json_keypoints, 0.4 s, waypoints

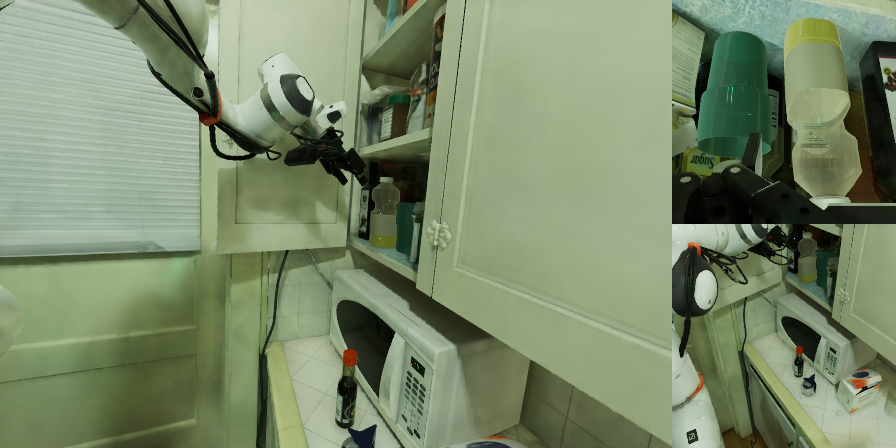R 689 136 549, 71 -16 -69, 22 97 0, 88. Camera 134 -337 525, 71 69 -12, 70 -71 7
{"arm": {"points": [603.9, 155.3, 632.2, 676.7, 83.7, 549.3, 700.7, 188.9, 549.7]}}

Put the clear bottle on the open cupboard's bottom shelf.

{"arm": {"points": [600.3, 154.4, 633.7, 673.9, 82.2, 551.9, 698.0, 187.4, 552.0]}}
